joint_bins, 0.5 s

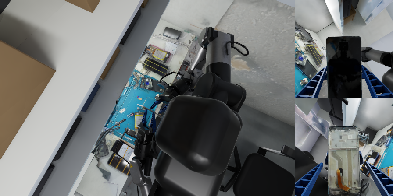R joints -29 -78 100 -117 141 65 135, 163 -73 192, 36 91 21, 50 0 -86, 98. L joints 13 42 -38 -126 -39 -34 -27, 186 -43 206, 30 -94 17, -50 0 86, 76. Camera 180 -3 940, 7 -14 -99, -89 -45 0

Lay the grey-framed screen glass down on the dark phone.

128 131 127 126 126 124 125 246 128 128 128 128 128 128 128 166
